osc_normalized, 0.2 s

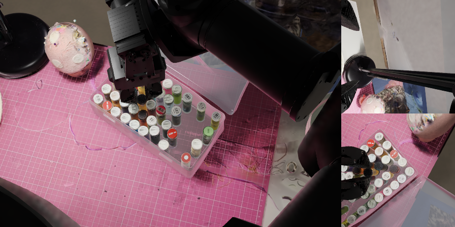R 382 -56 71, 5 3 -100, 44 -90 0, 16. L 376 337 235, 78 -22 -59, -27 -96 0, 92. Camera 40 -198 865, 37 10 -92, 22 -98 -1

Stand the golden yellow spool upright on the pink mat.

[-0.002, -0.004, 0.073, 0.000, 0.000, 0.000, 0.81, 0.000, 0.000, 0.000, 0.000, 0.000, 0.000, -1.00]
